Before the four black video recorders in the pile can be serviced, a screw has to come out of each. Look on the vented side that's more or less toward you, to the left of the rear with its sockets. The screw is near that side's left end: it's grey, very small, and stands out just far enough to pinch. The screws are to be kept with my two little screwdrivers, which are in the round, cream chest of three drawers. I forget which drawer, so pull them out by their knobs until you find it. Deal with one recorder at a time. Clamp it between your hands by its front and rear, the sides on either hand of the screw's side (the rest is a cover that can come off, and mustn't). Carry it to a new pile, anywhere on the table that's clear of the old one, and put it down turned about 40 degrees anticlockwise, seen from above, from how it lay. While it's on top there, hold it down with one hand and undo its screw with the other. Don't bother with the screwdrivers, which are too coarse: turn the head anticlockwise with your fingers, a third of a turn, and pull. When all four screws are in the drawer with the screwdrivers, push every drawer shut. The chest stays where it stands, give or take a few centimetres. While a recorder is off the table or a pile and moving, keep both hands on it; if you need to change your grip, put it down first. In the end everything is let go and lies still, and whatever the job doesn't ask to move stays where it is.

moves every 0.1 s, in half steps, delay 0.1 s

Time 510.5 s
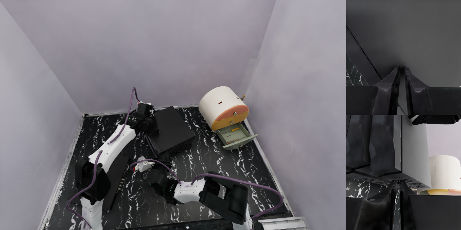C549 R484688346485515598539410520004 L476680378526578556594466505009

R511464483504500504496 L498512496
R511454487 L498512496
R511468489 L498512496
R511490491 L498512496
R507506492 L498512496
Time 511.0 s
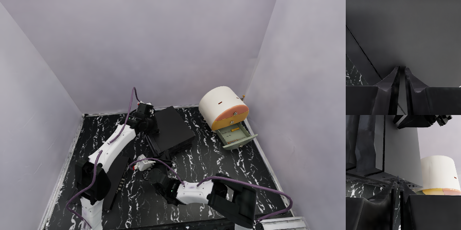C549 R485680345484513598543411518004 L476680378526578556594466505009

R507510492 L498512496
R505508492 L498512496
R505508492 L498512496
R505508492 L498512496
R504506494 L498512496
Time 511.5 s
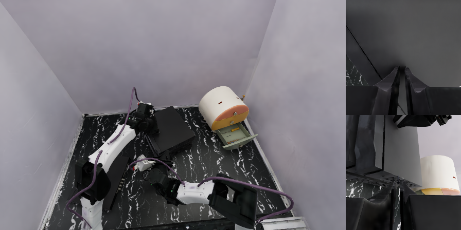C549 R485680345484513598542411519004 L476680378526578556594466505009

R504506496 L498512496
R506506498 L498510496
R506506498 L498512496
R504506498 L498512496
R504506498 L498512496
R502504498 L498512496
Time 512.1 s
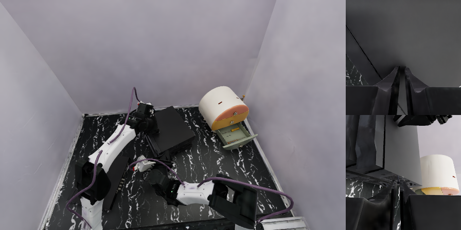C549 R485681344485513598541411519004 L476680378526578556594466505009

L498512496
L498512496
L498512496
R527500510492498499496 L496496494
R557502522486494499496 L495480492498500500500
R578500531480490499496 L493466489
